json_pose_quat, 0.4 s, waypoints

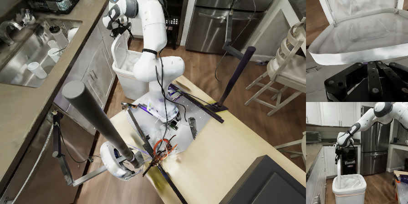R 739 -127 -103, 23 9 -97, -37 93 -1, 0. Camera -369 341 765, 38 -31 -87, -63 -77 0
{"arm": {"position": [0.739, -0.127, -0.103], "rotation": [0.124, -0.187, 0.974, 0.020], "gripper": 0.000}}

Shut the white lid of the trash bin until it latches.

{"arm": {"position": [0.634, -0.185, -0.120], "rotation": [0.109, -0.187, 0.976, 0.023]}}
